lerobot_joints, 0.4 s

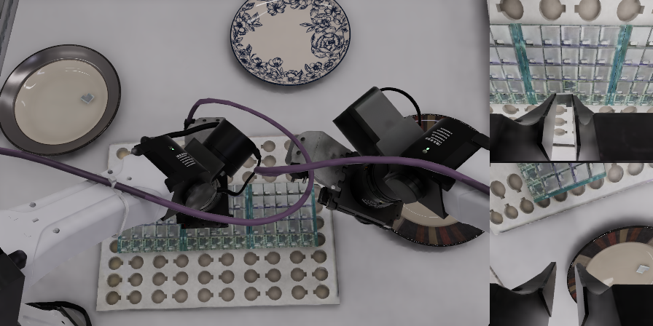R joints 41 86 62 -48 -10 -31, 214 -99 115, 9 32 -94, 96 -28 0, 22. L joints -42 91 54 -42 -12 -44, 212 130 56, 24 3 -97, 7 -100 -2, 16. Camera -2 5 854, 36 9 -93, 4 -100 -8
{"right_j1.pos": 41.3, "right_j2.pos": 86.5, "right_j3.pos": 62.0, "right_j4.pos": -48.2, "right_j5.pos": -10.3, "right_j6.pos": -30.6, "right_grip.pos": 26, "left_j1.pos": -42.3, "left_j2.pos": 91.3, "left_j3.pos": 54.1, "left_j4.pos": -42.4, "left_j5.pos": -11.7, "left_j6.pos": -44.2, "left_grip.pos": 19}

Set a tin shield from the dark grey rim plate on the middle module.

{"right_j1.pos": 41.3, "right_j2.pos": 87.5, "right_j3.pos": 62.4, "right_j4.pos": -48.1, "right_j5.pos": -10.8, "right_j6.pos": -30.6, "right_grip.pos": 25, "left_j1.pos": -42.4, "left_j2.pos": 91.3, "left_j3.pos": 54.1, "left_j4.pos": -41.8, "left_j5.pos": -11.6, "left_j6.pos": -43.9, "left_grip.pos": 15}
